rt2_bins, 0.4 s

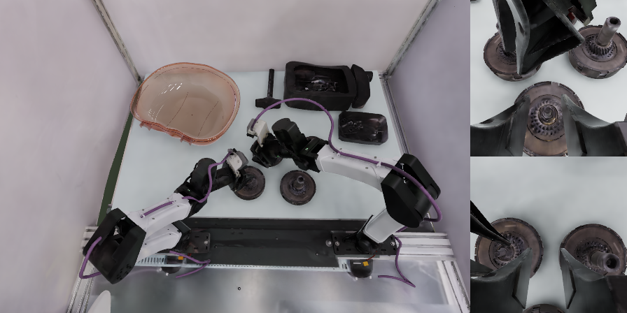R 280 45 129, 36 73 -58, 90 -44 0, 34. L 221 74 117, 51 -81 -29, -85 -53 1, 37. Camera -156 64 950, 46 6 -88, 2 -100 -6

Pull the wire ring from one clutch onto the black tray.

0 128 128 129 129 129 128 155 128 128 128 128 128 128 147
